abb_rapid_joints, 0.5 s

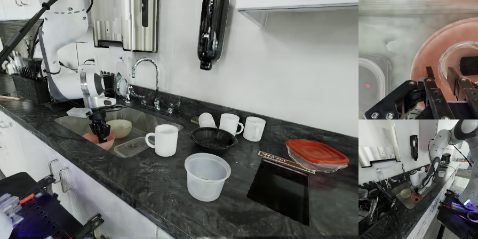R joints 16 31 10 -127 -29 149 51, 461 218 62, -1 -19 -98, 2 98 -19, 23. Camera 16 -461 490, 80 48 -36, 54 -84 8
MoveAbsJ [16.4,30.6,10.3,-126.7,-28.9,148.8,51.4], vmax, fine, tool0;
g_MoveTo 22.5;

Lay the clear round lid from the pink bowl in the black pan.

MoveAbsJ [17.6,34.2,8.6,-125.2,-30.5,151.0,52.9], vmax, fine, tool0;
g_MoveTo 22.0;
